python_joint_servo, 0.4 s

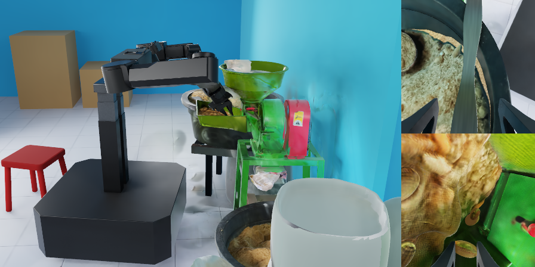R joints -100 19 112 -111 -53 8 59, 419 14 619, 49 22 -84, 77 35 54, 18. L joints -65 -76 71 108 98 -60 -69, 239 396 692, 25 -52 -82, -90 -44 0, 54. Camera 488 -1762 1181, -10 93 -34, 99 11 0
right.servo_j([-1.737, 0.340, 1.959, -1.930, -0.916, 0.139, 1.028])
right.gripper.move(0.018)
left.servo_j([-1.126, -1.320, 1.235, 1.881, 1.711, -1.041, -1.201])
left.gripper.move(0.054)

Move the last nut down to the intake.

right.servo_j([-1.689, 0.303, 1.968, -1.846, -0.856, 0.124, 0.987])
right.gripper.move(0.015)
left.servo_j([-1.153, -1.325, 1.259, 1.887, 1.697, -1.036, -1.196])
left.gripper.move(0.055)
